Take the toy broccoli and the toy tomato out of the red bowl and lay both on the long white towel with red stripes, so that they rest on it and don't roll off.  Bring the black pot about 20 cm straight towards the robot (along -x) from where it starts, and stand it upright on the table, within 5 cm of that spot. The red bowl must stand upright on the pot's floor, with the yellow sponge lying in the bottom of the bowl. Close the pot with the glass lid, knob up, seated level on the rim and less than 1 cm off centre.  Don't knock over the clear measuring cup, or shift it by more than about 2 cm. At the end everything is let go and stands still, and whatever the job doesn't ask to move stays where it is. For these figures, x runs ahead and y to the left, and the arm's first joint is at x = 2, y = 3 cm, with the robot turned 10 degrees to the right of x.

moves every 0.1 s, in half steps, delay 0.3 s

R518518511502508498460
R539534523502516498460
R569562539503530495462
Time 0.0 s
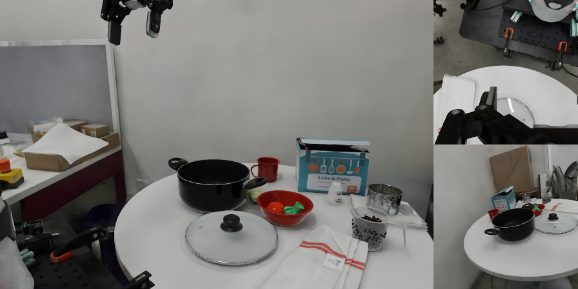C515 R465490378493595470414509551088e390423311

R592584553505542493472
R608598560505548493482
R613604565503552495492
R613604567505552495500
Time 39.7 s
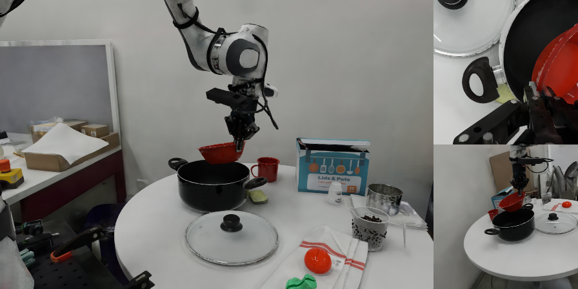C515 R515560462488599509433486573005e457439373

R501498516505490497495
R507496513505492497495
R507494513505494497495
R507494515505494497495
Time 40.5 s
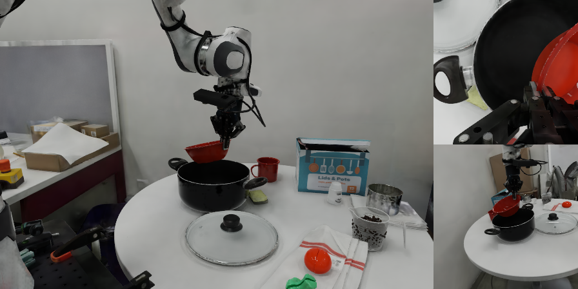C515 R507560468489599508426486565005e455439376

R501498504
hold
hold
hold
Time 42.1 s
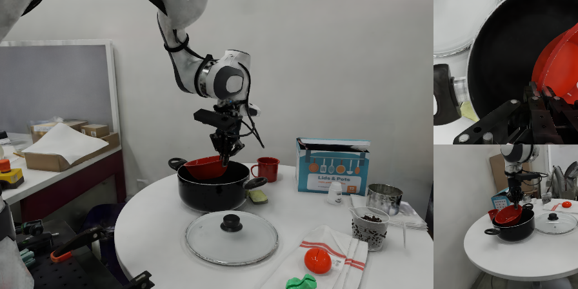C515 R506576468488599509425485565005e460446380

R507548505
R507542505
R507536503
R507530503
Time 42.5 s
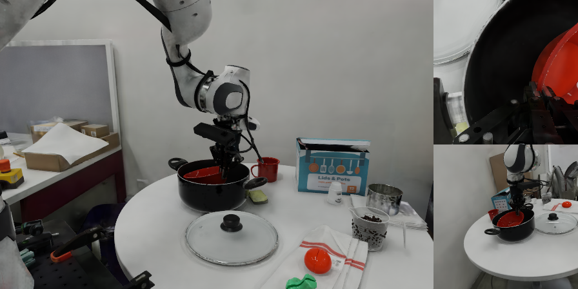C515 R506586468488599509425485565005e463451382

R507520503
R506516501
R504516501
R504518501
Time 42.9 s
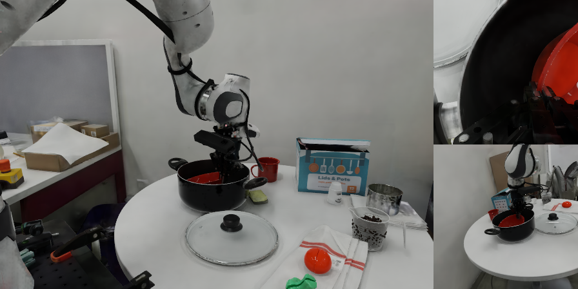C515 R506591468488599509425485565005e464454384

R504524501
R504524499
R504522499
R502522500
R502520500
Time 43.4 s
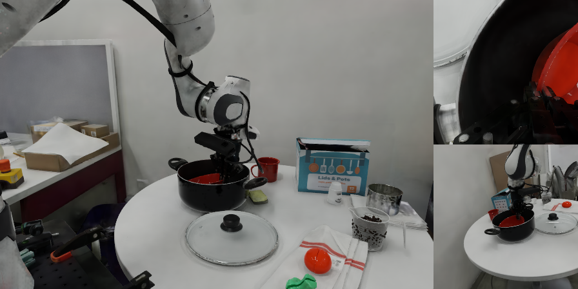C515 R507592469488599509425485565005e464455384

R502520500
R502520498
R502518498
R500518498500500498517
R500518498500500498517
R500518498500500498516
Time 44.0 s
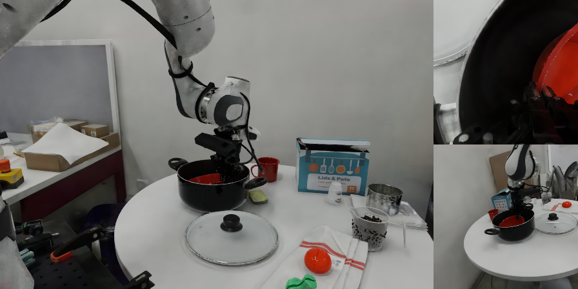C515 R507593469488599509425485565005e464456385

R502512498500500498507
hold
R502492502
R502490502
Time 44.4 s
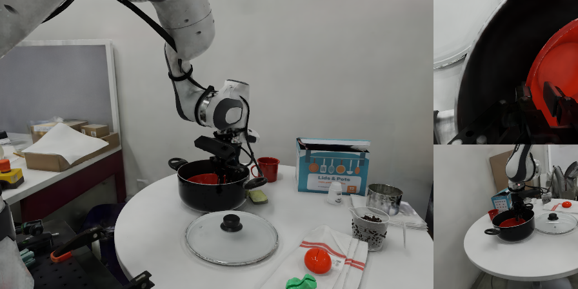C515 R507596468489599509425486565022e465457385

R500492500
R499494496
R497494495
R497494495
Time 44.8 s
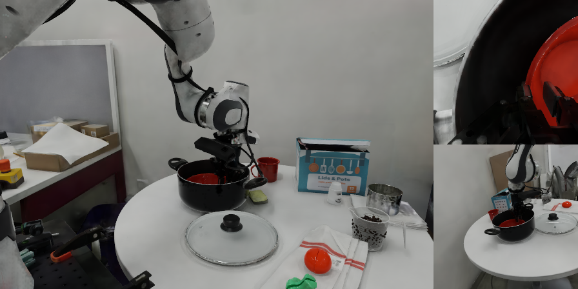C515 R507596469490599509425486564022e465457386

R497494495
R497494495
R497496495
R495496495
R495498495
R495498495
R495500495
R497500496
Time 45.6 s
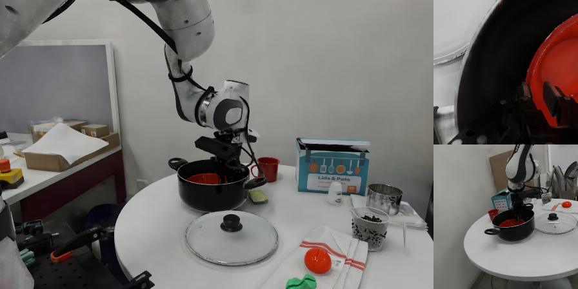C515 R507595469490599510425486564022e464457386

hold
hold
hold
hold
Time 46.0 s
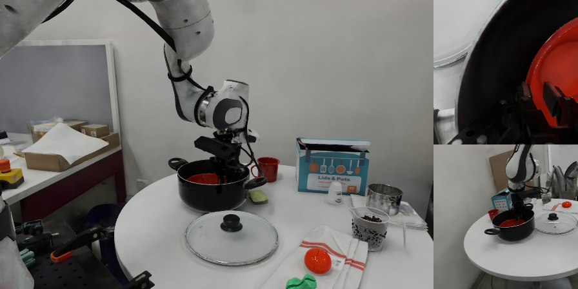C515 R507595468490599509425486564022e464456386

R502474500
R502446500
R507406496
R509374496
R520382498498508500540
R531400500498512500540
R544440506494526501540
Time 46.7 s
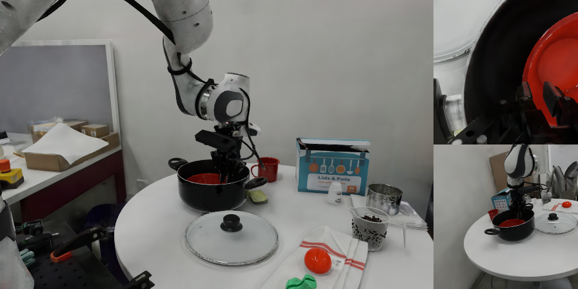C515 R508588469490599508424487564022e463453384

R558472513490538500540
R574500526487546498533
R585516538485550499524
R593528549485552497514
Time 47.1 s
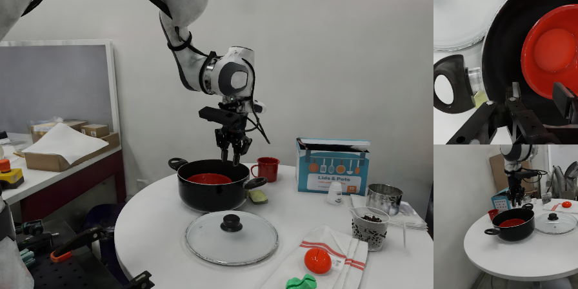C515 R513572468491599507429489569047e459446381

R600538554485552497505
R603544555485552495500
R602546553483552495500
R591558549485546495500
